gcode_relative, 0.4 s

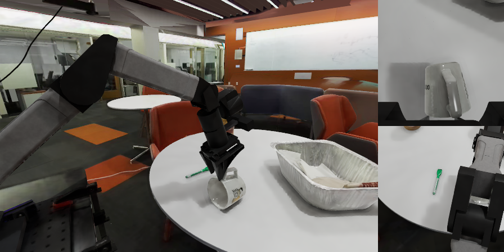R 525 -34 108, 36 -3 -93, -10 -100 -1, 39. Camera 204 -413 419, 50 81 -31, 84 -53 -3

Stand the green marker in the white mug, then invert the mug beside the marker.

G91 G1 X6.5 Y-12.6 Z3.6 A2.3 B-3.6 C3.0 S52.5
